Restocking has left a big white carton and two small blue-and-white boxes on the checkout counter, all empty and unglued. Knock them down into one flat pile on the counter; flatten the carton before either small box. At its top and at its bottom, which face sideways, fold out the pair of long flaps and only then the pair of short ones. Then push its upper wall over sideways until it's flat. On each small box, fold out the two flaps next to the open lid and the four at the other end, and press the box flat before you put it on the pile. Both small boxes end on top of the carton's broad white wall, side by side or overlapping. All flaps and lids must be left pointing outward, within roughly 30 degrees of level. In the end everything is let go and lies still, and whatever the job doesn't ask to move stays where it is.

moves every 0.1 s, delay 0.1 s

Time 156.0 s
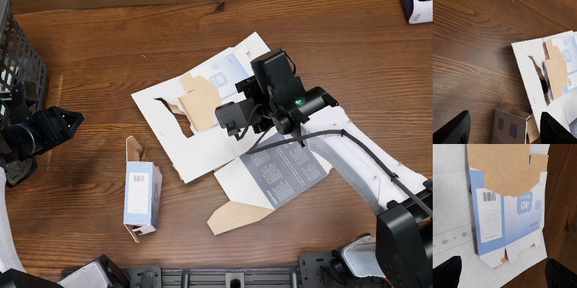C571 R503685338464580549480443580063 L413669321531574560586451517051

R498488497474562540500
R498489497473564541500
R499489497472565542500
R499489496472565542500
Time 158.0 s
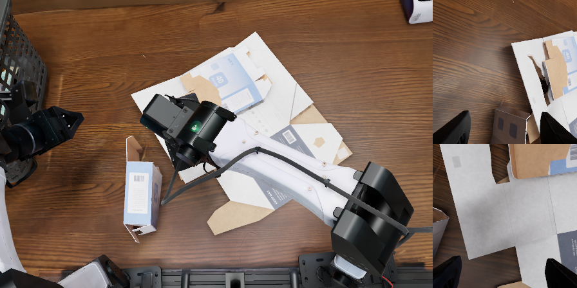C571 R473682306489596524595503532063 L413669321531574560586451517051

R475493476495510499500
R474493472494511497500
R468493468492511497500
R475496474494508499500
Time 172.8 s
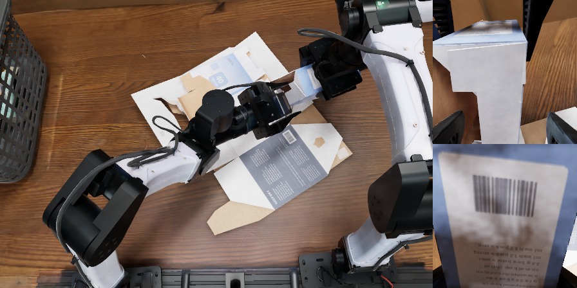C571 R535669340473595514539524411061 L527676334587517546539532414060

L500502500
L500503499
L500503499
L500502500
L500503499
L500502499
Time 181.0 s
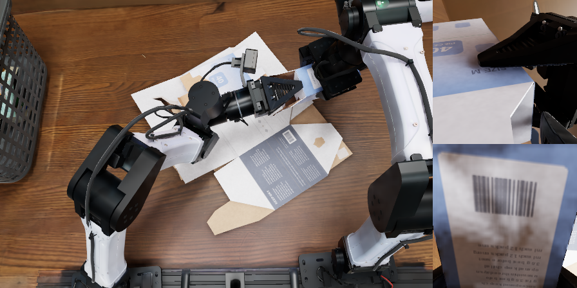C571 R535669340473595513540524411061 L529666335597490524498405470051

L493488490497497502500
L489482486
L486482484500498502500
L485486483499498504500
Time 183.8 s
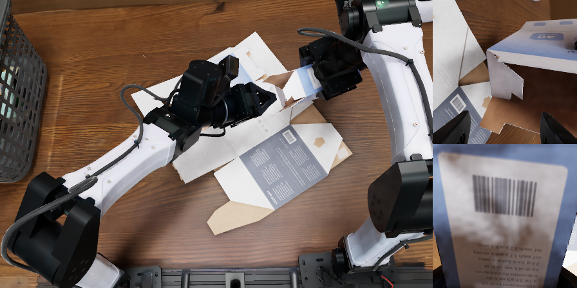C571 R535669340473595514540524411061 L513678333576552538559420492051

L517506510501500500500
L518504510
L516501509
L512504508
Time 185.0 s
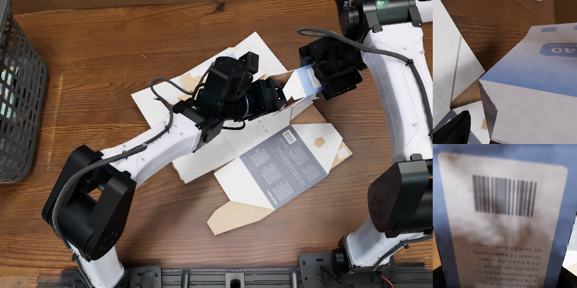C571 R535669340473595514540524411061 L523685339576552538560420489051

L502497499498500498500
L501498499498499498500
L501498499497499498500
L501498499497499498500
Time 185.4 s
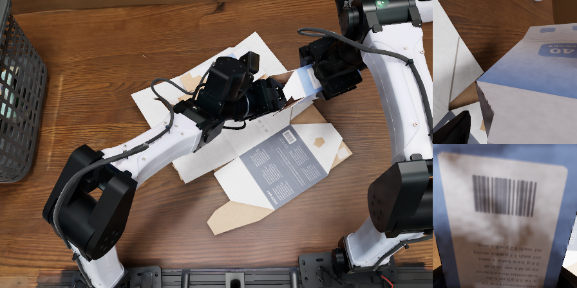C571 R535669340473595514540524411061 L523684339577551539559420489051

L501499499497500499500
hold
hold
L500501498
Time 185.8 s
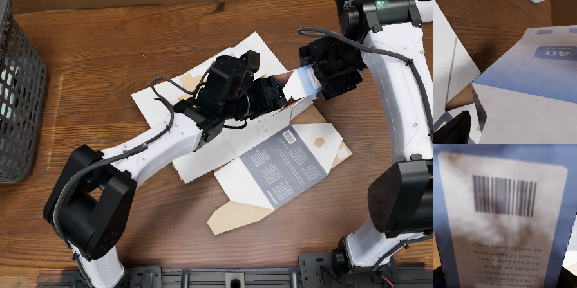C571 R535669340473595514540524411061 L524683339577551538558419490051

L499502498
hold
hold
hold
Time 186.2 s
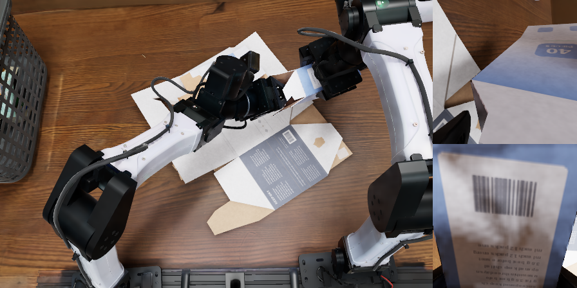C571 R535669340473595514540524411061 L524684339577551537558419491051

L492514498498499501500
L484527497496498503500
L485528495496498503500
L482520493498499502500
L481506494501499500500
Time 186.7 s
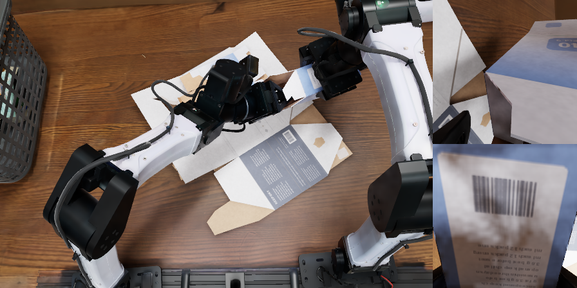C571 R535669340474595513540524411061 L523686338578551537558419491051

L476508492501499499500
L473509492502499498500
L475516493502501493500
L478522493502503490500
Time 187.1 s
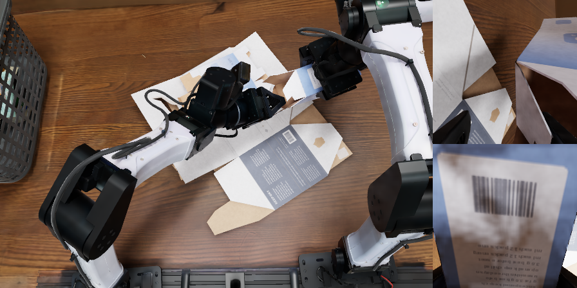C571 R535669340474596513540523411061 L518690337580547538554417490051

L480523491501505487500
L482528489499507485500
L485529487497507484500
L487525487496508484500
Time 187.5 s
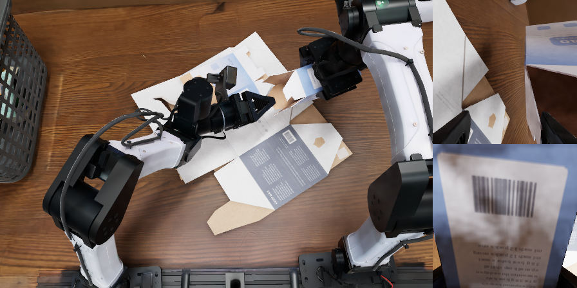C571 R535669340474596513540523411061 L514692338589526537536409478051

L481510482497507487500
L474496478498506491500
L470492476496503496500
L470491476495501500500
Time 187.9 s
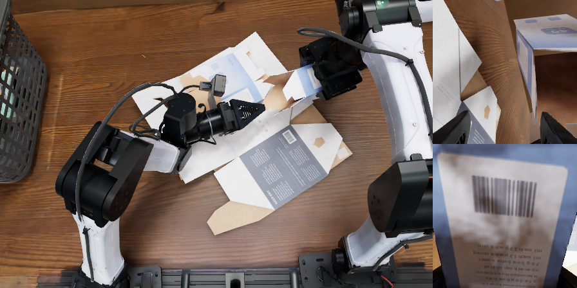C571 R535669340474596513540523411061 L509695334593517532524405479051

L490466484501497500500
L510448492505493500500
L517437496507488501500
L519435496507485501500
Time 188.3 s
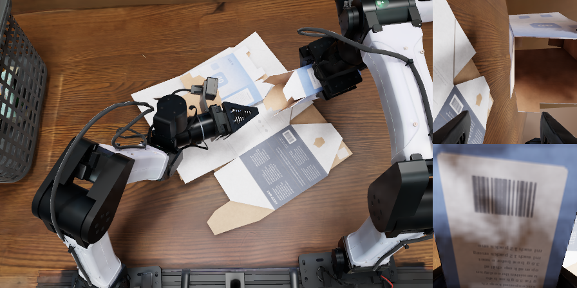C571 R535669340474596513540523411061 L510685328592520533527405482051

L509449504507486500500
L500464510507489498500
L495484510504492499500
L494491506502494500500
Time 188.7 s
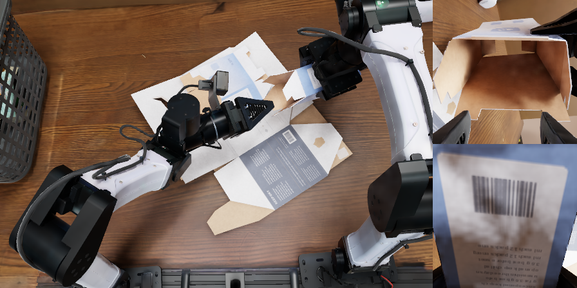C571 R535669340474595513540523411061 L513675328589519541529406480051

L495491504502496499500
L496489503503497499500
L497489502503498499500
L498490500503499499500
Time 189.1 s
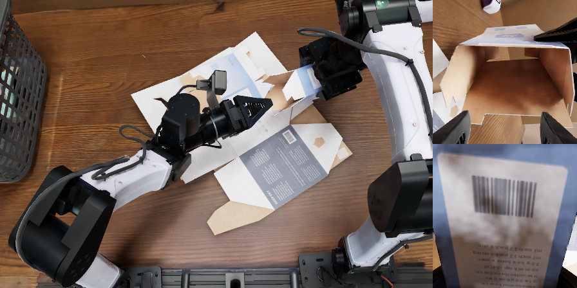C571 R535669340474595513540523411061 L513674329588519544530407480051

L498495500
hold
hold
hold
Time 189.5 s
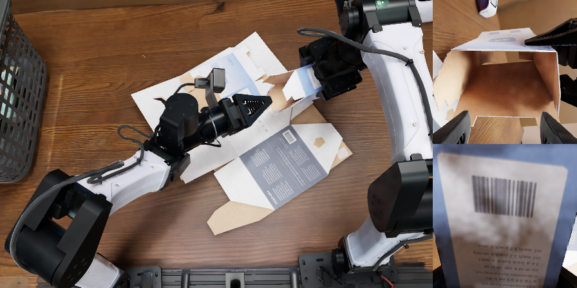C571 R535669340474595513540523411061 L512672329588518544529407479051

R500500500506478496490 L488507493497500501500
R500500500513457493490 L476514488494501502500
R500500500518439490490 L469513487493500502500
R500500499520430488490 L469511487493501501500
R500499499521426488490 L473506486493502500500
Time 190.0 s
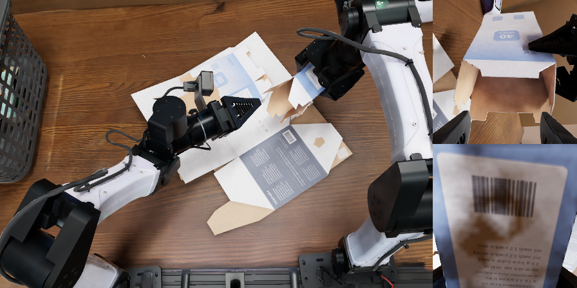C571 R535669339474596513575529441061 L505672328587519546530406482051

R500499499522423487490 L474504486493503500500
R501499500522422487490 L475504486493503500500
R501499500522422487490 L476505486493503499500
R501499500522425488490 L477506486493503499500
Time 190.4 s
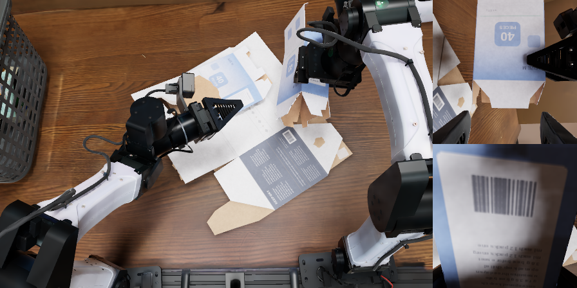C571 R534669339474595514596525513061 L496669326587519546529405485051

R501499500520432489490 L480507487493503500500
R501499500517442490490 L483508487493503500500
R501499500514453492490 L491506491496503500500
R501499501511462493490 L497506494497503500500
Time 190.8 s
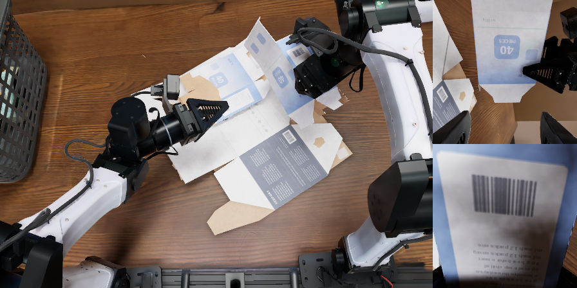C571 R535669338474595514572510568061 L491667324587519545528405487051

R501499501509468494490 L500506496498502500500
R501499501509471495490 L501504498
R502499502508473495490 L501501499499501500500
R502499502508474495490 L502499501
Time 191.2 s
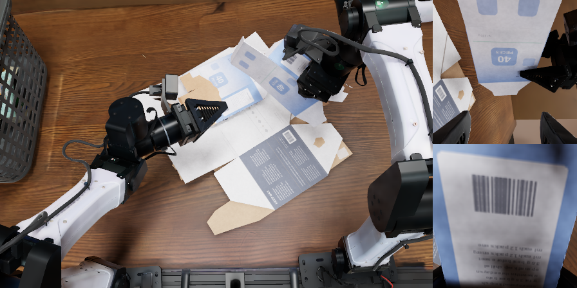C571 R535669338473595514550501587061 L491667324587519545528405487051

R501499502506480497490 L502499501
R501499502510466494490 L502498501
R501499502515450492490 L502498501
R501499502519436489490 L502498501
